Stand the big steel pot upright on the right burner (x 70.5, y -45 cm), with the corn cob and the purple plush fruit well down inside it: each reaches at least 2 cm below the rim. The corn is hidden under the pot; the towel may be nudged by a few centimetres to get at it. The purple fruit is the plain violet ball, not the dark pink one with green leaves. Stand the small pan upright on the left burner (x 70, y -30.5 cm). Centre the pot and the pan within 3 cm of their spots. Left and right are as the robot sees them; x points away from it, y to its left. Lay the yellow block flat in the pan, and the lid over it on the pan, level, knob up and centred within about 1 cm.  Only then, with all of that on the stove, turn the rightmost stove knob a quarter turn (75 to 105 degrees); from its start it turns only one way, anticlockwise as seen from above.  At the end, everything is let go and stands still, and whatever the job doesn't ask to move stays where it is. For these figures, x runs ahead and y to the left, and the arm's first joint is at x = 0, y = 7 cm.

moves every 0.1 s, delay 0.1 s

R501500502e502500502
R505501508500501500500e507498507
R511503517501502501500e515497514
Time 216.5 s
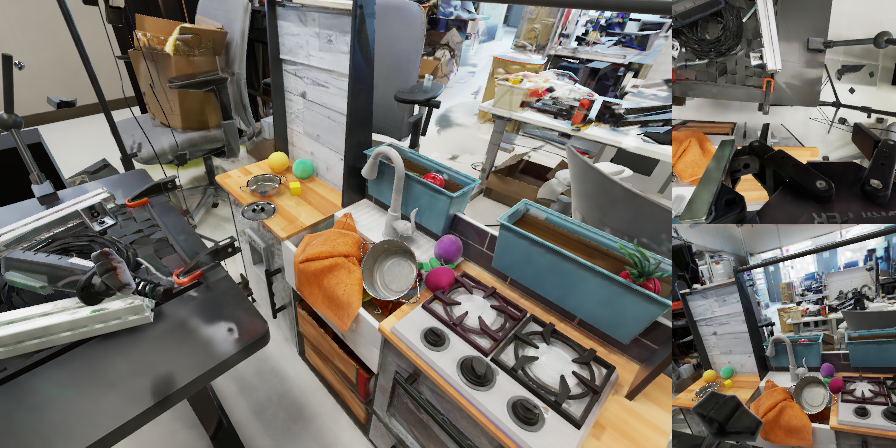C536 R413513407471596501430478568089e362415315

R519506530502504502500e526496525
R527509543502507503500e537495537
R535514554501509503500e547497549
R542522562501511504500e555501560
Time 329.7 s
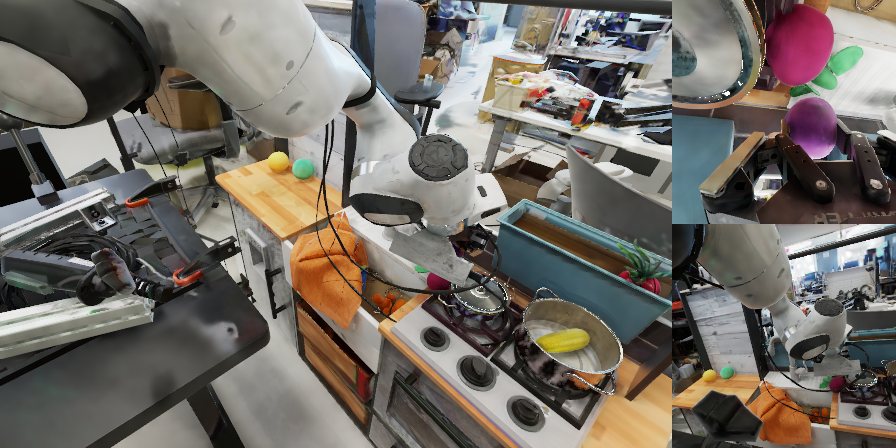C536 R567612390536581546421500562051e454497329

R486446454
R490447449
R496458452500505500490
R501469458500511501490
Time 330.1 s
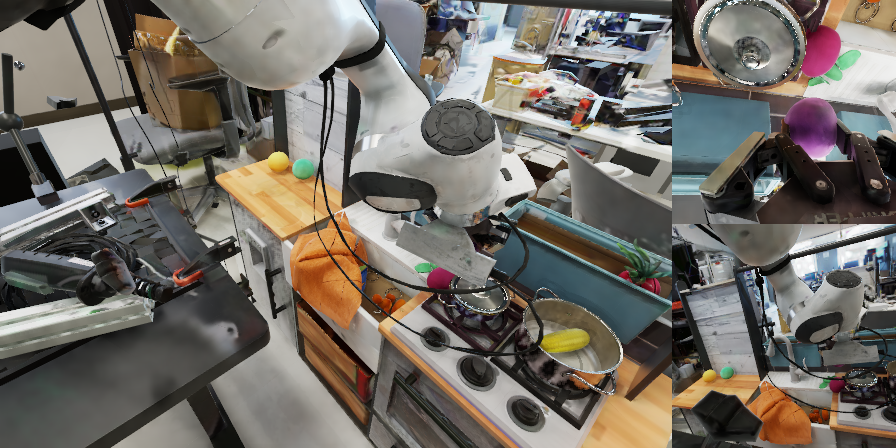C536 R567597374537581545422500563051e453482319

R499482478501510501490
R506490480500514501490
R514493477500519501490
R514495480500517500490
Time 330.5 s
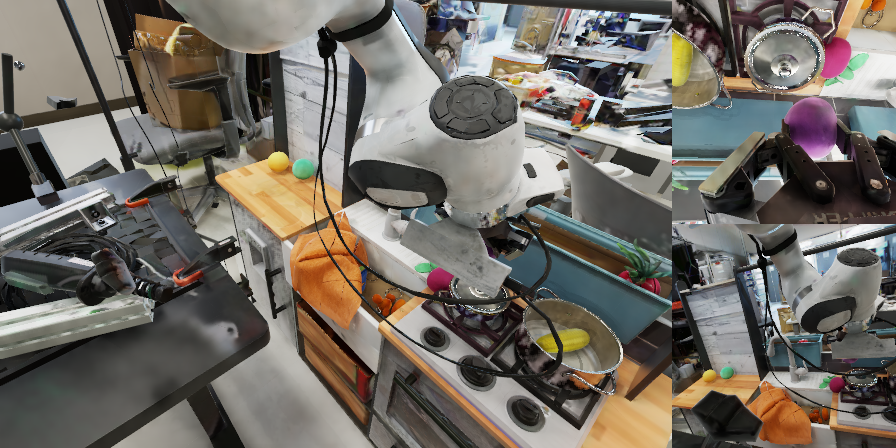C536 R568591363541581542429499571051e451475315

R519494477500519500490
R525493474500521499490
R523493479500517499490
R527493477500518499490
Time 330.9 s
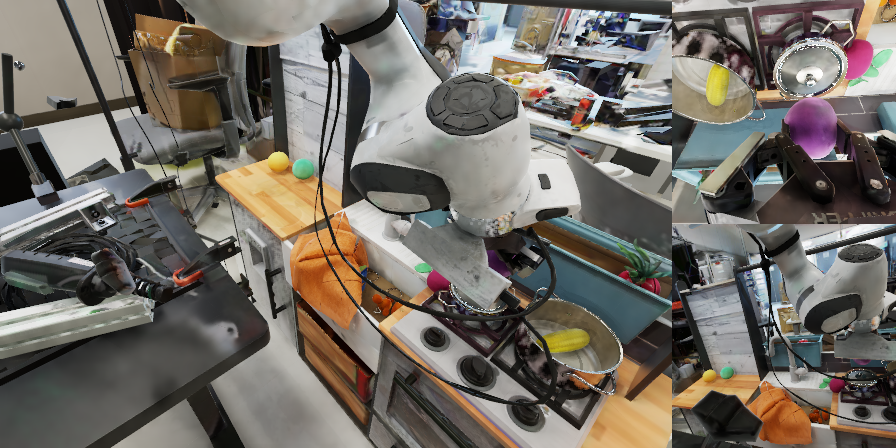C536 R572591354546583533443499582051e451474317

R531493475500521499490
R528494480500518498490
R530494480500519498490
R532494478501520498490
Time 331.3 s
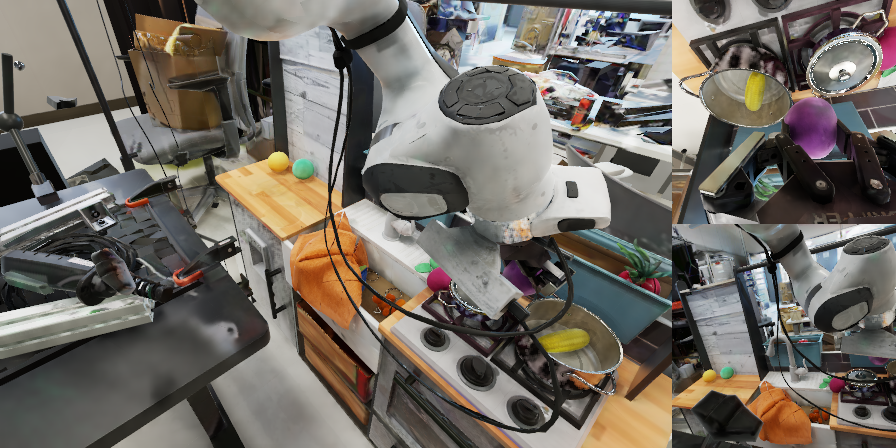C536 R577590345549584524457499590051e452474321

R528496482501517498490
R530498481501517498490
R532501479501519498490
R529504485501516498490
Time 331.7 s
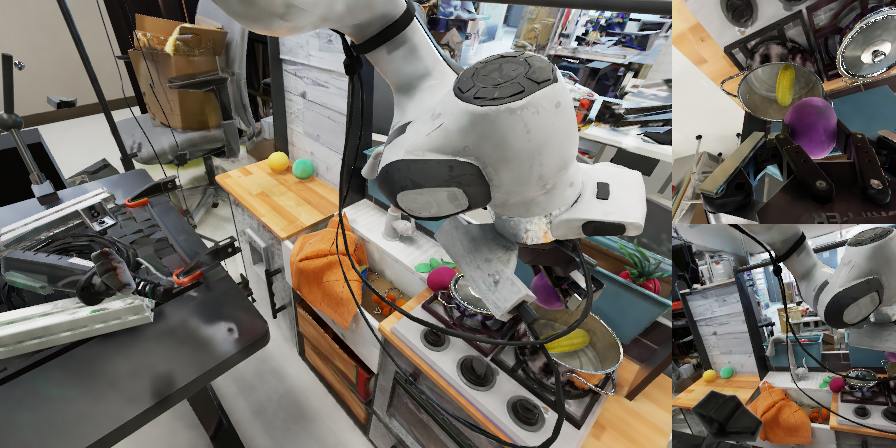C536 R583586334553584512477500597051e452476327

R529511488501515498490
R528518490502515498490
R524518496502511498490
R520525503502506498490
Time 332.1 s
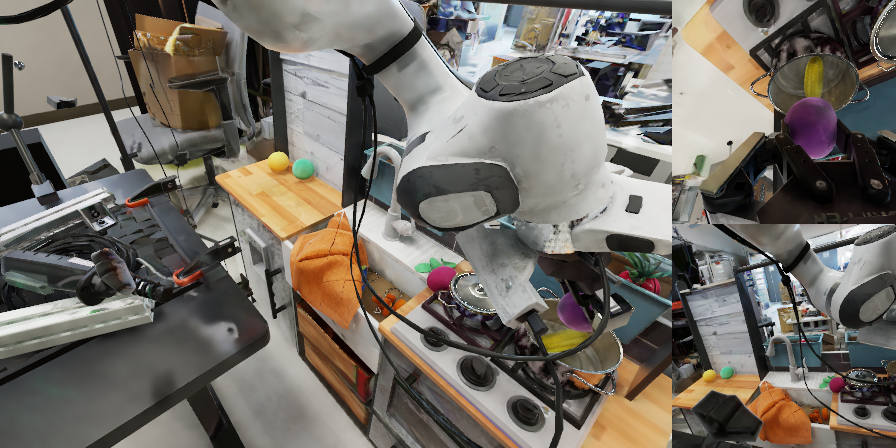C536 R588587325554584503494501600051e453482331

R516528510502502498490
R514529513
R512526513
R511519513501500497490
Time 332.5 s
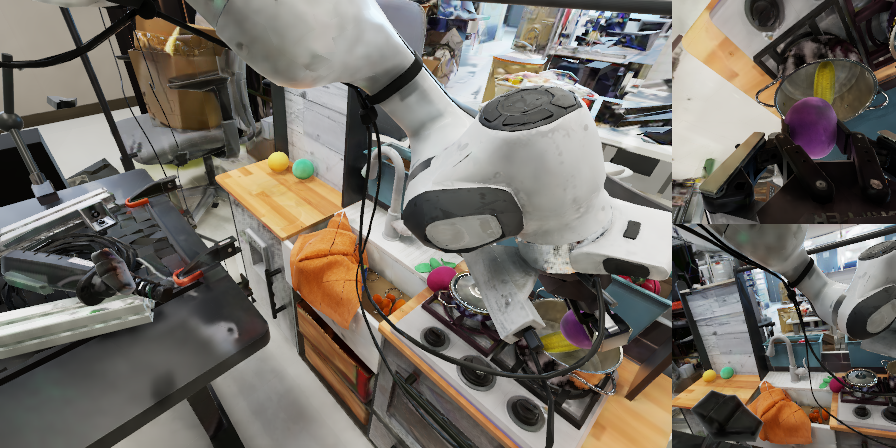C536 R590593324554584501497501600051e454489332

R511516512501500497490
R511513512502500497490
R510513512502499497490
R509514512
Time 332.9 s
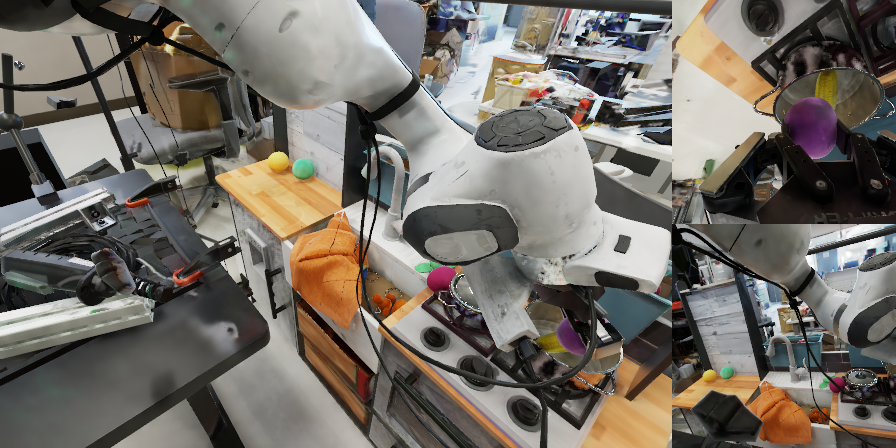C536 R590597324554584500498501600051e454493332

R509515511
R509515511
R509513510
R508510510
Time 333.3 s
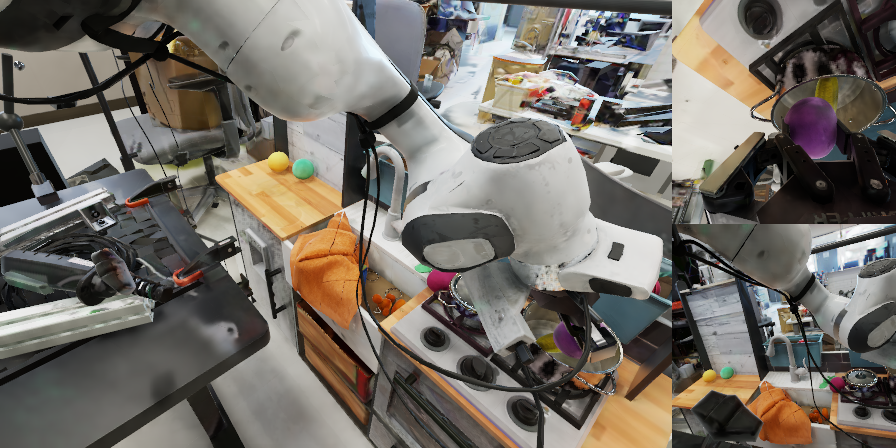C536 R591600324554584501497501600051e454496332

R508507509
R508505509
R508504509
R507505510
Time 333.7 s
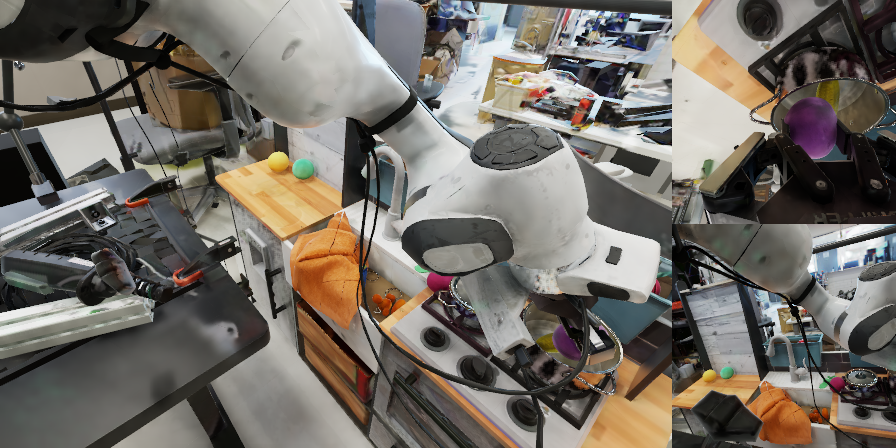C536 R591601324554584501497501600051e454498332

R507504509
R507500508
R507496506
R506494503
